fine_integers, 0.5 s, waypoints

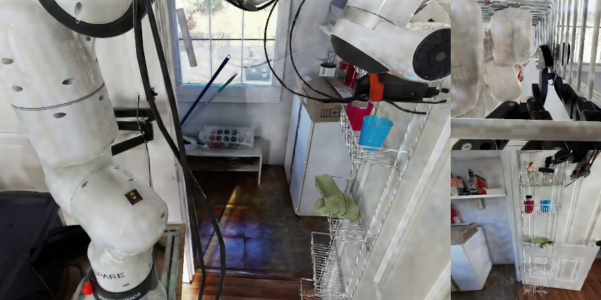R 584 329 522, 25 95 -16, -97 25 -5, 30. Camera 179 -369 669, 6 84 -54, 100 -7 1
58395,32919,52199,-11475,14141,9126,2990

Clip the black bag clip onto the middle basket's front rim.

58277,32921,52274,-11557,14092,9182,2
